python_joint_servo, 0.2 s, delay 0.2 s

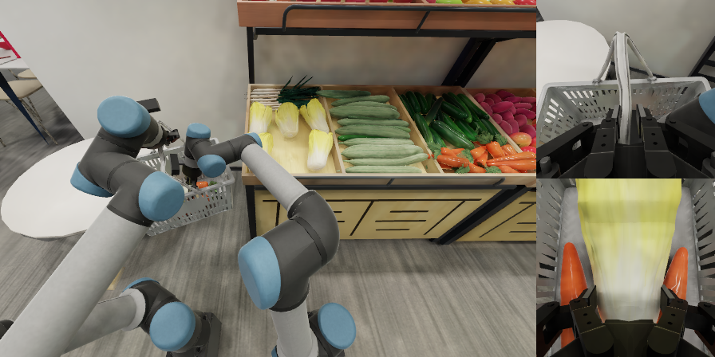R joints -148 -69 73 -98 -70 -79, 443 289 175, -12 33 -94, 93 38 1, 65. L joints -211 -120 97 -100 -57 -43, 434 306 428, 67 24 -71, 37 -93 4, 17. Camera -102 -26 827, 69 -2 -72, -1 -100 2
right.servo_j([-2.578, -1.200, 1.272, -1.718, -1.218, -1.381])
right.gripper.move(0.065)
left.servo_j([-3.675, -2.092, 1.695, -1.744, -0.995, -0.758])
left.gripper.move(0.017)

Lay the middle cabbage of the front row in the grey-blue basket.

right.servo_j([-2.578, -1.198, 1.282, -1.728, -1.218, -1.382])
right.gripper.move(0.025)
left.gripper.move(0.000)
